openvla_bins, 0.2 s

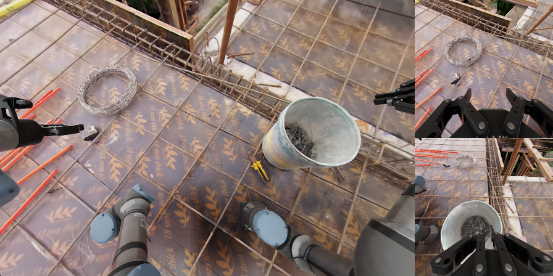R 538 -121 435, -43 -6 90, 54 -82 20, 16. L -495 -40 511, 3 -20 98, 100 1 -3, 87. Camera 886, -3 -30 -95

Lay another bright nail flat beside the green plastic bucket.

172 144 170 129 130 143 45 128 128 128 128 128 128 255
